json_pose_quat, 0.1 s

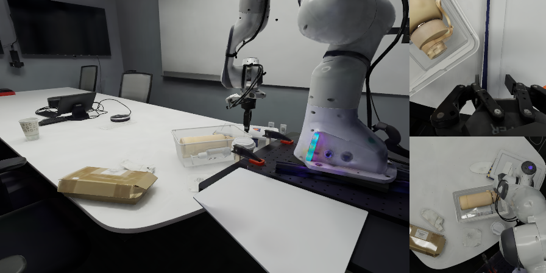R 422 -347 82, -2 2 -100, 41 -91 -3, 55. Camera -113 623 431, 61 -72 -33, -76 -64 0
{"arm": {"position": [0.422, -0.347, 0.082], "rotation": [0.013, -0.978, -0.209, 0.006], "gripper": 0.055}}

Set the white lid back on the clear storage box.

{"arm": {"position": [0.426, -0.354, 0.064], "rotation": [-0.001, -0.975, -0.223, 0.001], "gripper": 0.054}}
